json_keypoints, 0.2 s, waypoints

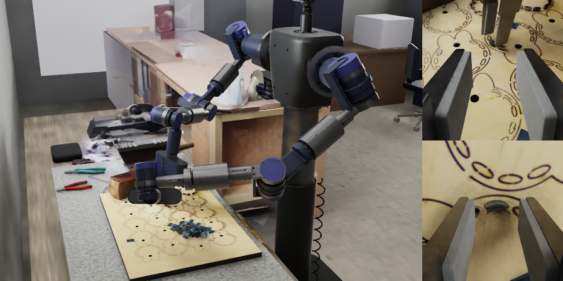R 518 49 42, 16 2 -99, 32 -95 4, 22. L 573 192 135, -31 -84 -44, -94 35 0, 22. Camera 926 1683 889, -32 -88 -34, -94 34 0
{"right": {"points": [499.0, 46.8, 160.8, 511.1, 68.7, 41.6, 524.6, 28.8, 43.0]}, "left": {"points": [610.3, 293.0, 187.7, 553.5, 199.1, 134.9, 592.8, 184.6, 135.1]}}

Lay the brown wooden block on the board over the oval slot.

{"right": {"points": [499.0, 46.8, 160.8, 510.2, 71.4, 41.5, 525.5, 26.0, 43.1]}, "left": {"points": [612.6, 294.7, 187.3, 556.2, 200.6, 134.5, 594.7, 186.4, 134.7]}}
